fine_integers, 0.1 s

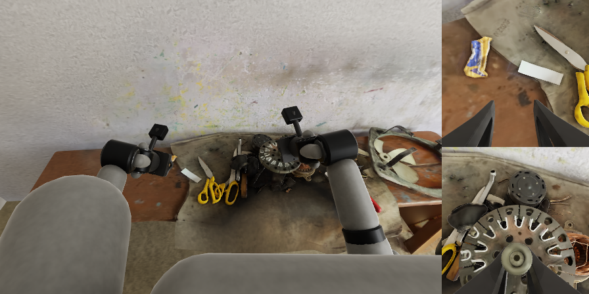R 533 -116 170, 67 21 -71, 30 -95 0, 16. L 511 252 115, 56 -20 -80, -30 -95 3, 36. Base. Camera 63 61 654, 70 2 -72, 1 -100 -1
53263,-11648,16991,-27678,-4322,-11422,1634,51109,25247,11455,28391,-4253,9273,3640,0,0,0

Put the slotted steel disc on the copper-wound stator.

54397,-14456,16987,-27889,-4038,-11418,0,52063,21558,10074,28802,-1724,8827,3796,0,0,10
